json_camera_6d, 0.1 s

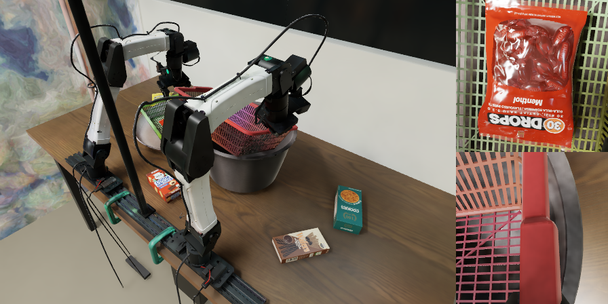R 139 -59 824, 15 43 89, 59 69 -43, 14. L -222 -232 1175, -15 63 76, 80 -38 47, 69. Camera 759, 1 -77 -64
{"right": {"position": [0.139, -0.059, 0.824], "rotation": [0.796, -0.586, 0.150, 0.586, 0.686, -0.431], "gripper": 0.014}, "left": {"position": [-0.222, -0.232, 1.175], "rotation": [-0.586, -0.678, 0.445, 0.796, -0.376, 0.475], "gripper": 0.069}}

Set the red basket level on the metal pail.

{"right": {"position": [0.143, -0.082, 0.810], "rotation": [0.774, -0.623, 0.113, 0.608, 0.682, -0.406], "gripper": 0.000}, "left": {"position": [-0.222, -0.232, 1.175], "rotation": [-0.586, -0.678, 0.445, 0.796, -0.376, 0.475], "gripper": 0.070}}
